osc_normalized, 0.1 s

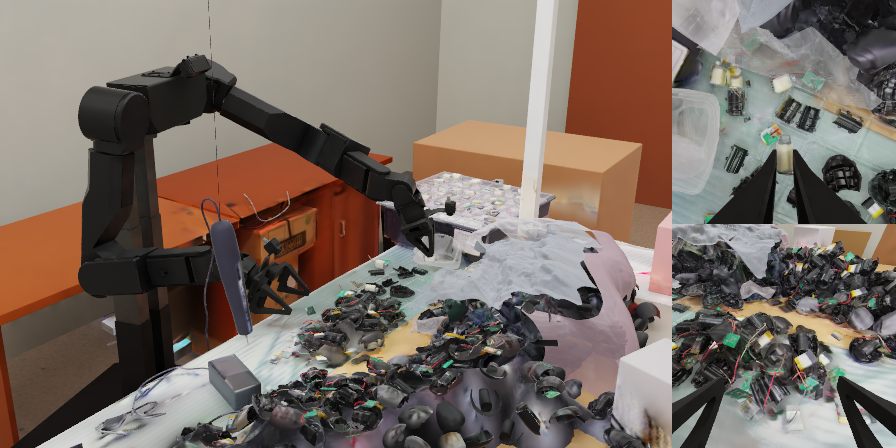R 440 -229 85, 94 -1 -35, 0 -100 3, 99. L 646 124 91, 41 5 -91, 11 -99 0, 14. Camera 1032 -1606 804, -32 88 -34, 94 34 0

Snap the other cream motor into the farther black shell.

[0.000, 0.000, 0.000, 0.000, 0.000, 0.000, -0.99, -0.039, -0.054, 0.012, 0.019, -0.015, 0.058, 1.00]
